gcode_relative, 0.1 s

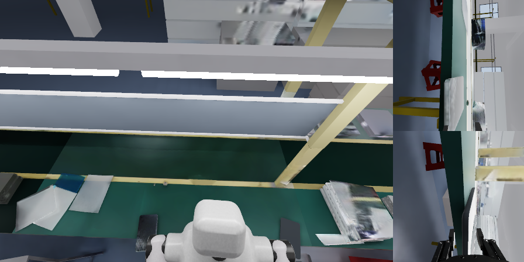R 25 -424 10, 94 -26 -20, 19 -5 98, 35. L 3 343 39, 94 29 -19, 18 5 98, 44. Camera -80 79 1245, 63 2 -78, 4 -100 0

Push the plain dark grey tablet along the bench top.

T1 G91 G1 X0.6 Y-3.0 Z2.2 A1.3 B3.7 C0.1 S35.6
T2 G91 G1 X2.8 Y1.2 Z-7.9 A0.6 B-1.9 C-0.1 S44.0
